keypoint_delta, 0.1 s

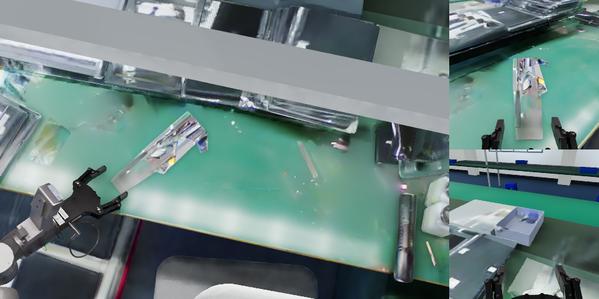R 401 799 339, -18 22 96, 98 0 18, 70. L -236 1051 234, 72 31 62, 65 0 -76, 65. Camera 1089, 0 96 28, 100 0 0

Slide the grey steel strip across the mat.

L500505500498500503503500496
